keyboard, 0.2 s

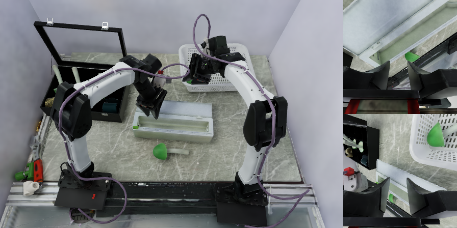R 92 748 596, -53 73 43, 83 54 11, 41. L -56 799 458, 34 94 -8, 79 -33 -51, 44. Camera 939, 2 87 50, 100 -2 0

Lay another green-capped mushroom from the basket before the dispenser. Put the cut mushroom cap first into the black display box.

R> d13 f1 w15 k4 e7 L> d13 f1 s12 i2 e6 j4
